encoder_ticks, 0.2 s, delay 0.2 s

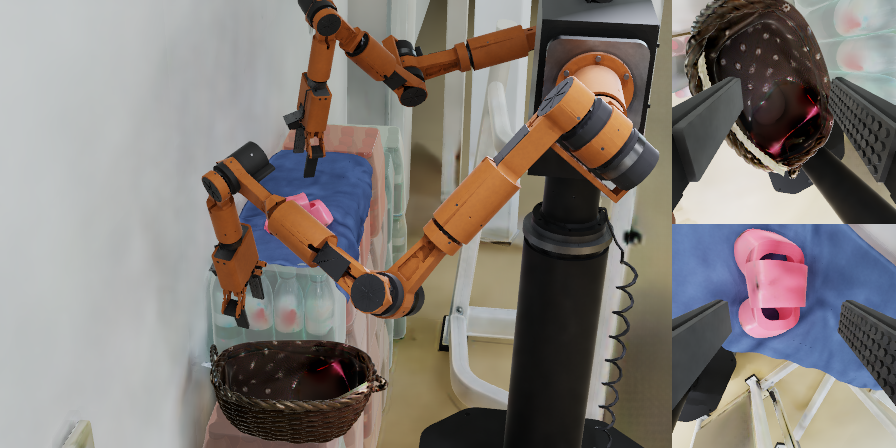R joints 165 -103 -120 -64 13 131 4, 517 -121 386, 19 -21 -96, 43 -86 27, 68. L joints -129 -77 125 -82 -52 97 -25, 549 230 258, -4 -39 -92, -22 -90 38, 56. Camera 154 1774 1264, 14 -87 -47, -99 -16 0
3923,875,688,1315,2199,3541,2090,68,579,1167,3476,1114,1456,3146,1759,56

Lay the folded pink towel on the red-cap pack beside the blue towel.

3934,822,735,1380,2109,3513,2032,67,554,1173,3458,1385,1438,3070,2040,58
